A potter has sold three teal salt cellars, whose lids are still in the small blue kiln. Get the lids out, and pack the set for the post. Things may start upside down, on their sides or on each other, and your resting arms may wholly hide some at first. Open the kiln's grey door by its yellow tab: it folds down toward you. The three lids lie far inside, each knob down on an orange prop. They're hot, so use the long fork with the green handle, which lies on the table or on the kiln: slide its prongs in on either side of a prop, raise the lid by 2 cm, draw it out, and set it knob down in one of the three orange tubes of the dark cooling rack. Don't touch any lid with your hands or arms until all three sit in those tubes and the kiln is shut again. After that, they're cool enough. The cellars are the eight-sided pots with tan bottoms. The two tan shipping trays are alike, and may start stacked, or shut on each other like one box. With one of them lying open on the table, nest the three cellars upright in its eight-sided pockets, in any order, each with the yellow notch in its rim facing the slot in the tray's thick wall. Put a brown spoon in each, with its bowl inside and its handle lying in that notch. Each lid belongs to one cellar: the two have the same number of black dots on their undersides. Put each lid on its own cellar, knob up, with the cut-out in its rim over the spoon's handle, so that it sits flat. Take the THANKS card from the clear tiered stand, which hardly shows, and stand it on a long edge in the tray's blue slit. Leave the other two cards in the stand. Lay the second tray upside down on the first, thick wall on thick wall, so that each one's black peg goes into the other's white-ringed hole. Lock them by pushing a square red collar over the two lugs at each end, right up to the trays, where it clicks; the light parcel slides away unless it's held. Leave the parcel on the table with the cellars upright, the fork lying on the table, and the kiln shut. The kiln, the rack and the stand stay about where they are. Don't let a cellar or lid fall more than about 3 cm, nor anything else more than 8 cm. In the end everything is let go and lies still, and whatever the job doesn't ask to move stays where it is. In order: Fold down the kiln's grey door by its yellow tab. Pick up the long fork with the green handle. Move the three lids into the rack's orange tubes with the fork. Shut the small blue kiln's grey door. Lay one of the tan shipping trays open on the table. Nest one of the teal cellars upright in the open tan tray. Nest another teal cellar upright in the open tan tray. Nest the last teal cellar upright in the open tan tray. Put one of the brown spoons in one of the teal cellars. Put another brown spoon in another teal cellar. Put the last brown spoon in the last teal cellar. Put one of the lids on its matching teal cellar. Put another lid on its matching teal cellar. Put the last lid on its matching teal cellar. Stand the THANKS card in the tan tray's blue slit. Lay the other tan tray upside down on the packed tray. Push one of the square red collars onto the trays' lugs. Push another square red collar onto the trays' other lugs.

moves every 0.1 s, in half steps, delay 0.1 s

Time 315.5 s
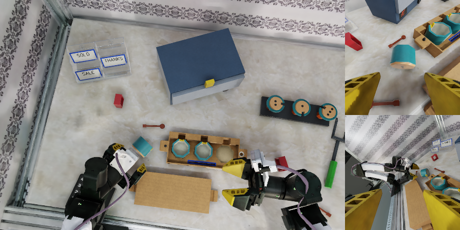C576 R532680252402507516517565574077 L468719274546567559575507434081

L500490500479500519500
L505490506481502518500
L506488508487502516500
L505494506489502511500
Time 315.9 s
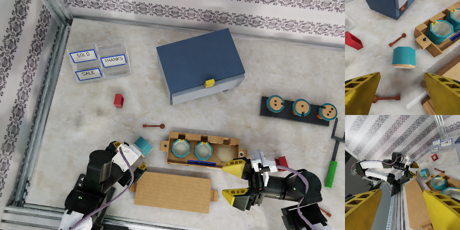C576 R532680252402507516517565574077 L469718275541575552574506433081

L506496508491502507500
L507500509491502507500
L511498511492504506500
L510492510495504504500
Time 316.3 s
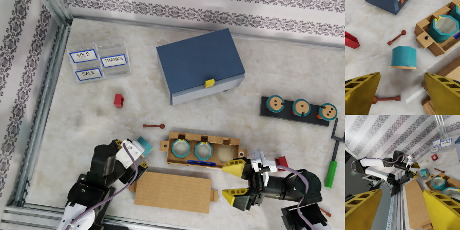C576 R532680252402507516517565574077 L469720275539579548573505432081

L506488508
L504486505
L504484505
L504484505
L504484505
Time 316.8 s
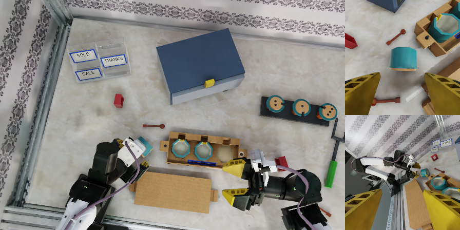C576 R532680252402507516517565574077 L470720276539579547573504432081

L502488503
L502496499
L501502494
hold
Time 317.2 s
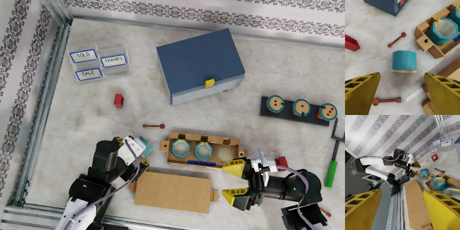C576 R532680252402507516517565574077 L470719276539580546573504432081

hold
hold
L500498503
L500498503
L500498503
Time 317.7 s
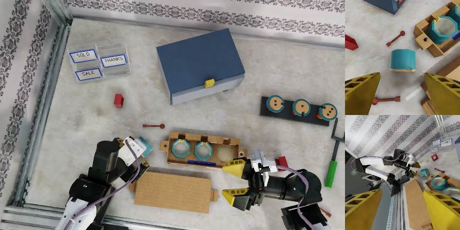C576 R532680252402507516517565574077 L470719276539580546573504431081

L500498503
hold
L493480495509504485500
L486462486518510471500
L488466497531504468500
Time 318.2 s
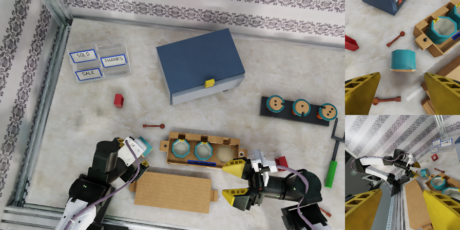C576 R532680252402507516517565574077 L469716277541576550573505432081

L500490503536502469500
L515508503525504477500
L515508503519502482500
L517498505516502485500
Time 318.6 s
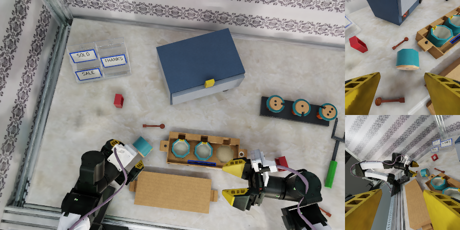C576 R532680252402507516517565574077 L467717277546566559574508433081

L514506499510502487500
L512512493504500489500
L513516490501500489500
L510520487500500490500
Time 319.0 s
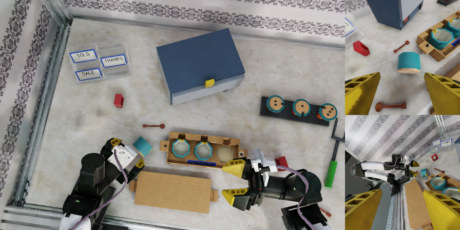C576 R532680252402507516517565574077 L468717277548562562574510433081

L507524487498500491500
L507520487498500491500
L507516489498500491500
L507512492498498491500
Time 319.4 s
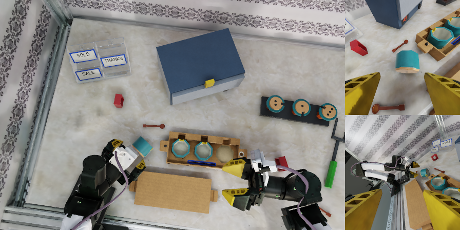C576 R532680252402507516517565574077 L468719277548562562574510433081

L507510492497498492500
L505512491497500492500
L504514489497498492500
L503512490496500495500
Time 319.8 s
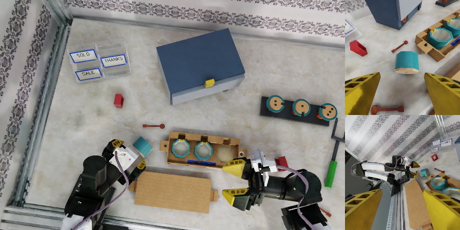C576 R532680252402507516517565574077 L468719276549561562574509433081

L503506495
L504498499
L504498499
L504498499
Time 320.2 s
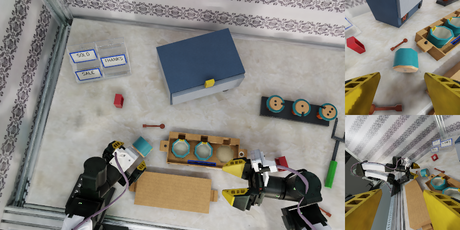C576 R532680252402507516517565574077 L468720276549561562575507434081

hold
hold
hold
hold
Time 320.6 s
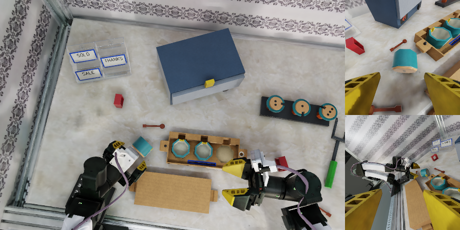C576 R532680252402507516517565574077 L469720276550561561574507433081

hold
L490496485489498511500
L482492474477496523500
L480488475479494522500
L485484494481494525500
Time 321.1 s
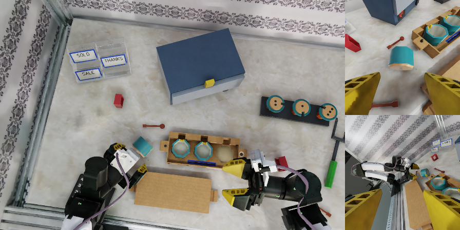C576 R532680252402507516517565574077 L470718273549566557573505432081

L487498503481494525500
L492498509481496525500
L490494513486494521500
L490500510488494517500
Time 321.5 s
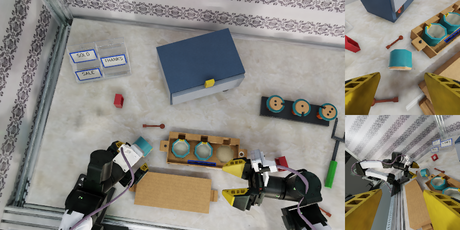C576 R532680252402507516517565574077 L471717274544574551572504431081

L491504512491496515500
L493510511491496512500
L496506514493498511500
L496498514497498510500
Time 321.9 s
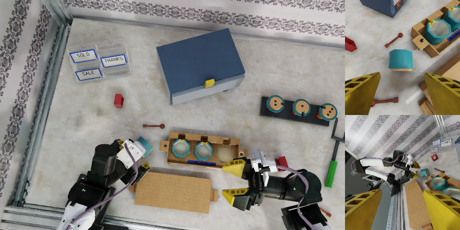C576 R532680252402507516517565574077 L471720275542578546572502430081

L493492513499496508500
L490490510502496509500
L489492509502496509500
L491492507501496507500
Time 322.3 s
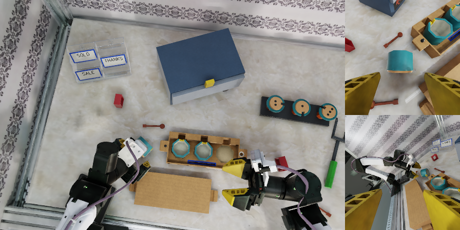C576 R532680252402507516517565574077 L472719275542578546571502430081

L491492507501496507500
L492494506501496507500
L491500502499498506500
L493504498
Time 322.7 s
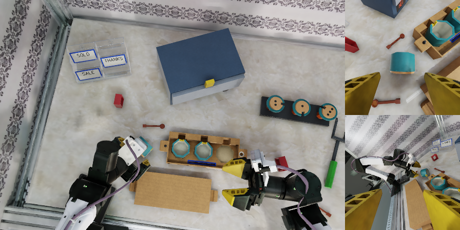C576 R532680252402507516517565574077 L471718277540579547572505431081

L496504498
hold
hold
hold
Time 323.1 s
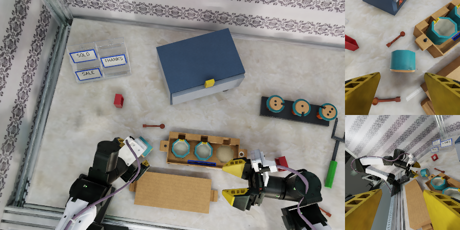C576 R532680252402507516517565574077 L470719276539580546573505431081

hold
L492480493509506485500
L485464484516512472500
L486468496531506468500
L503488500538504470500
L520504502529508479500
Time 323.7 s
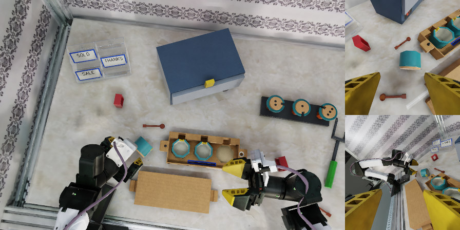C576 R532680252402507516517565574077 L466716277544570556575505434081

L519502505522506483500
L521490507519504485500
L517500499513504487500
L517510492509504488500
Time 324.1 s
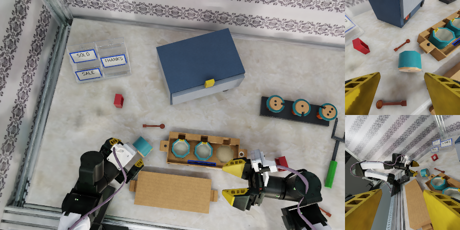C576 R532680252402507516517565574077 L467717277546565560575508434081

L517512489507504489500
L517514486505504491500
L516514488504502492500
L513510490502502493500
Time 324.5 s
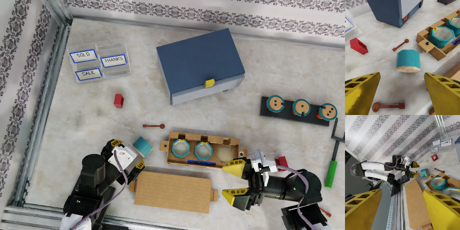C576 R532680252402507516517565574077 L468719276548563561574508433081

L508508494502500493500
L505506496502500493500
L505506493502500493500
L505508493501500494500
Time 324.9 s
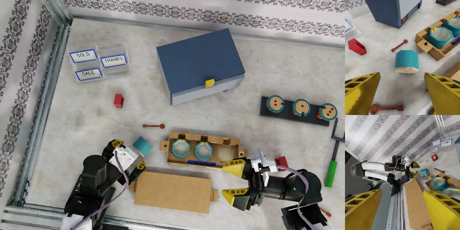C576 R532680252402507516517565574077 L468719277549562561574508433081

L504508492501500494500
L505504493
L506500498
L507496499
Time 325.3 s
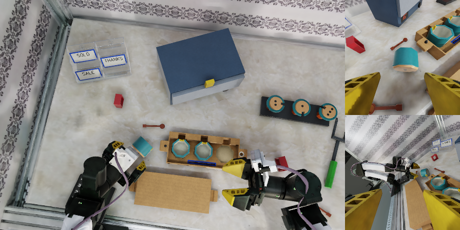C576 R532680252402507516517565574077 L468720276549562562575507434081

L504496499
L503498498
L502500496
hold
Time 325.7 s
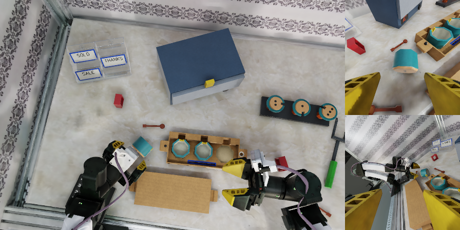C576 R532680252402507516517565574077 L469720276549561562574507434081

hold
hold
hold
hold
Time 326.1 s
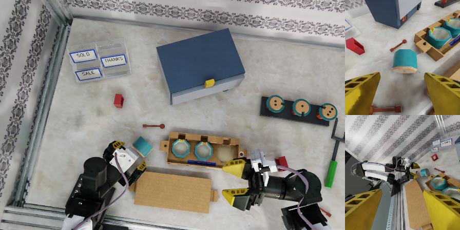C576 R532680252402507516517565574077 L469720276550561562574507433081

hold
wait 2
L508514504490502503494
L517522509481506505494
L520522512479506506500
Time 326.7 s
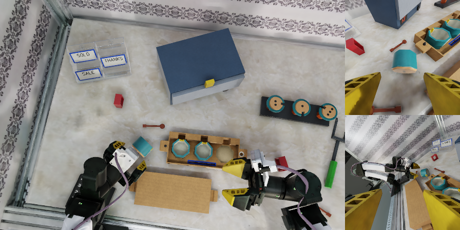C576 R532680252402507516517565574077 L470722275550563559573505432076

L519510521485504504500
L518504519490504503500
L515508519491504505500
L515506519491504505500
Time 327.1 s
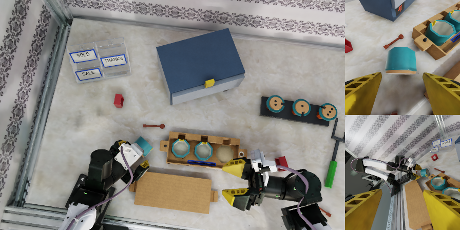C576 R532680252402507516517565574077 L472725277550569553572501430076

L514508517492504503500
L514508517492502503500
L512508516492502503500
L510504513495502504500
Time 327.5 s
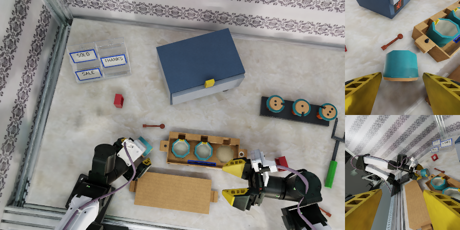C576 R532680252402507516517565574077 L474726278551571549571499429076

L506502511
L503500510
L503500510
L503500510
L502500509
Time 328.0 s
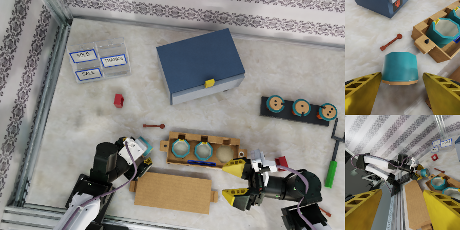C576 R532680252402507516517565574077 L474726279551571548570498429076

L502500509
L499498506
hold
hold
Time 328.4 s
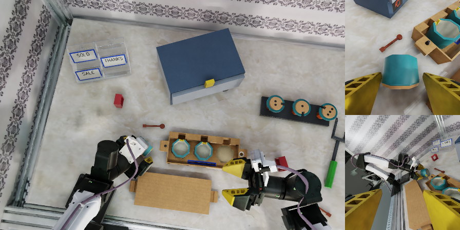C576 R532680252402507516517565574077 L474726279551572548570498429076

hold
hold
L498500504501500502460
L500500503501500502460
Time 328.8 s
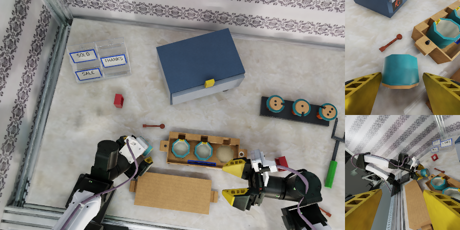C576 R532680252402507516517565574077 L474726279550572547570498429057

L498500501500500500460
L498500501500500500460
L498500501500500500460
R506522501483496495500 L497490500504500499490
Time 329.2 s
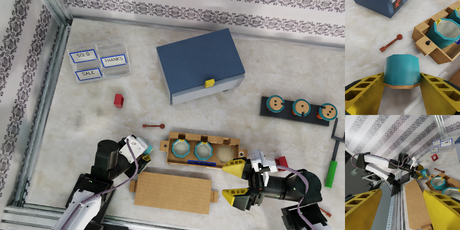C576 R532680252402507516517565574077 L474726279550572547570498429058

R511544504468492492500 L498480497509500498490
R514550512453488486500 L492458496517496499490
R517546515449484484500 L486436496526492500490
R514534512449482484500 L499424493533488507490
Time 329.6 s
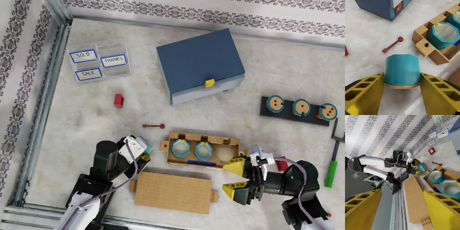C576 R534685256402515514520576562077 L474720280550568554571503430058

R514534504448480485500 L513428484536486513490
R511534489453482489500 L512456483524486514490
R502532486454480490500 L514464486527482512490
R492526486455476492500 L520464489533478512490
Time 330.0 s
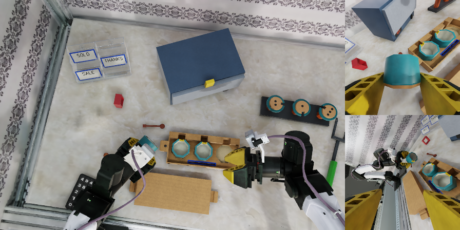C576 R536689261403525505525585547077 L479710278546561565569521431058

R490514490466480496500 L519464492532482508490
R479508483477480500500 L522458493538482506490
R469506474485482504500 L525450493545480505490
R467500480491484505500 L525454493541484501490
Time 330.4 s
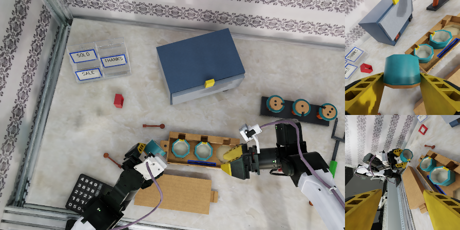C576 R534692264405530495525589539077 L487706273542555572564538434058

R476498483492488506500 L528452493544484501490
R487494487495492507500 L528454493545482502490
R491494489495494507500 L527460492541484503490
R491494489495494507500 L531452491545486502490
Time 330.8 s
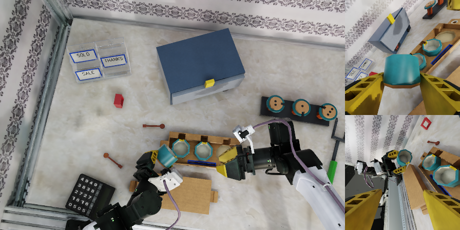C576 R532692263405530493525589539077 L496702267541544580559554440058

R491494489495494507500 L534440491548486503490
R491494489495494507500 L533444490543488499490
R494492489497494505500 L538434487543488496490
R497494492498496504500 L544422488546488494490
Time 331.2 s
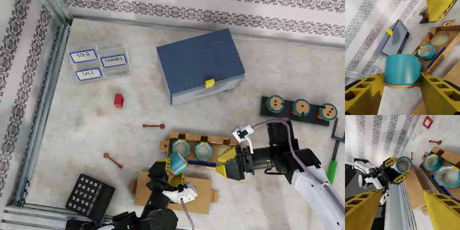C576 R531692262404528491522590539077 L503699264538532587553569451058

R499496496 L541424488539490492490
L538434487535490490490
L533446490533490490490
L534460486529492492490
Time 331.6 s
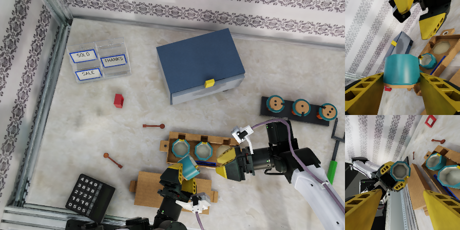C576 R531691262404527489521590539077 L512695260539518590549579463058

L521464491521492488490
L508468497514492486490
L501476502509492485490
L502490499506494488490
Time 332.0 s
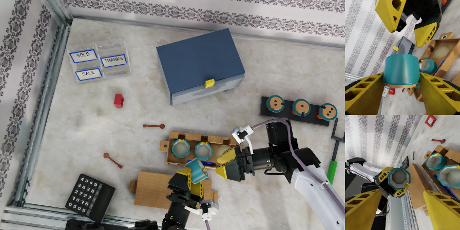C576 R531691262404527489521590538077 L515694258539512591547583470058

L502500499504496492490
L500500497504498492490
L499500498503498490490
L500502497501498492490
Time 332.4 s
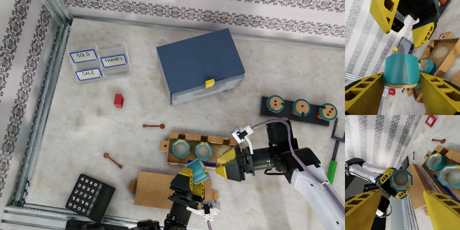C576 R531691262404527489521590538077 L516696258539511591545584470058

L498504497502498493490
L496500498502498493490
L494496499501496492490
L493492501501496492490
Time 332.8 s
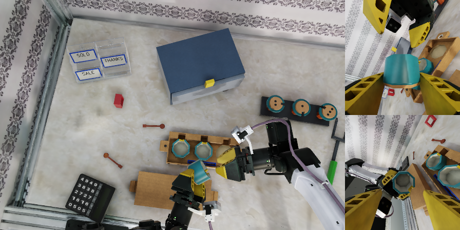C576 R531691262404527489521590538077 L517697258539511591544585470058

L493492501501496492490
L491492502501496492490
L491492502501496492490
L493494501501496492490
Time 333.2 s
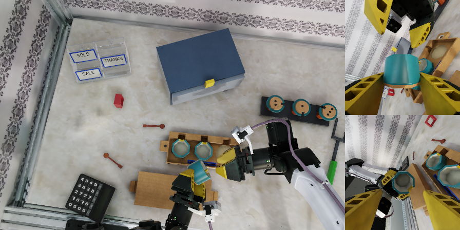C576 R531691262404527489521590538077 L517697258539511591546584471058

L493498501501498494490
L493502501
L493506501
L494508499
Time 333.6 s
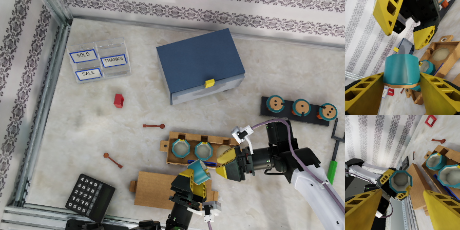C576 R531691262404527489521590538077 L516696258538509592549583472058

L497506500
hold
hold
R485504497503494500500
R469506496506488501500
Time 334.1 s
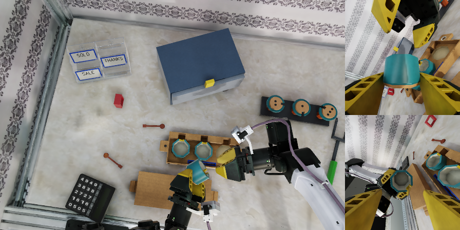C576 R531691262404527489520590538077 L516696258538509592548583472058

R459508494506486501500
R463506496506488501500
R473504498506490501500
R478502505506494501500
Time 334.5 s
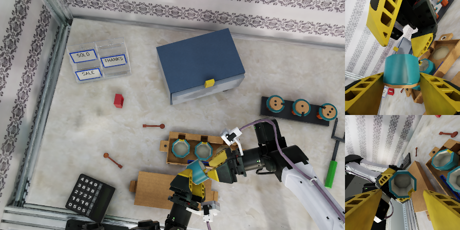C576 R524693259406527481518590539077 L516696258538509592548583472058

R481502505506494501500
R483504501504494499500
R487502503
R488502501504496499500
